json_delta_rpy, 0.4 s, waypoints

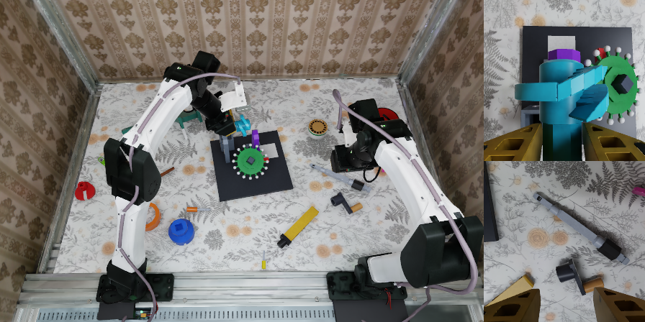R 284 -261 165, 26 4 -96, 11 -99 -1, 36. L 408 46 182, 4 -50 -86, -98 -18 6, 26. Camera -161 0 965, 50 2 -87, 0 -100 -2

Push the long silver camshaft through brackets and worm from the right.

{"right": {"position": {"x": 0.2, "y": 0.1, "z": 0.1}, "rotation": {"roll": 0.0, "pitch": 0.1, "yaw": 0.3}, "grip": 0.40}, "left": {"position": {"x": 4.0, "y": -8.0, "z": -22.0}, "rotation": {"roll": 0.8, "pitch": 0.5, "yaw": 0.7}, "grip": 0.00}}
